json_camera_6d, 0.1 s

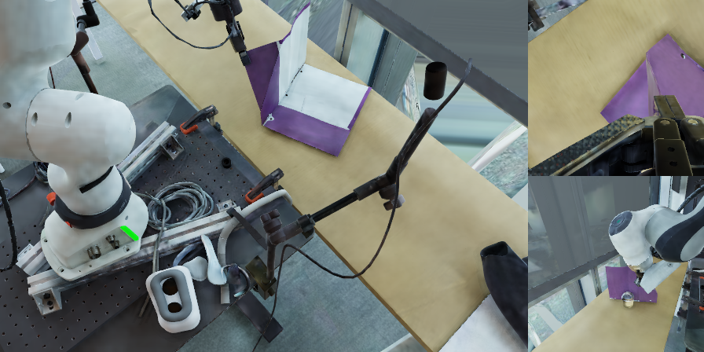R -49 -305 1106, 33 82 47, -8 -47 88, 2. Camera 990, 0 -51 -86
{"arm": {"position": [-0.049, -0.305, 1.106], "rotation": [-0.941, 0.327, 0.089, -0.079, -0.467, 0.881], "gripper": 0.002}}

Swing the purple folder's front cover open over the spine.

{"arm": {"position": [-0.036, -0.315, 1.100], "rotation": [-0.951, 0.296, 0.089, -0.075, -0.500, 0.863], "gripper": 0.000}}
